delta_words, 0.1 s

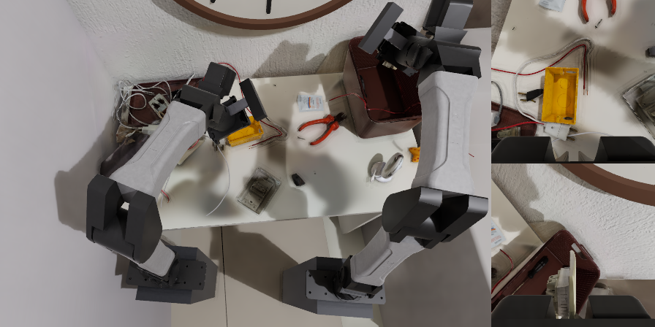R 373 565 503, 0 65 76, 49 -66 57, 5. L -53 723 379, 34 90 29, 38 16 -91, 11. Camera 855, 1 93 38, 100 -1 0

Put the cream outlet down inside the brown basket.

R right 27 down 36 away 19 tipnear 5 cw 2 tipleft 3 close 5 L right 12 down 16 near 20 tipnear 2 cw 11 tipleft 3 open 5
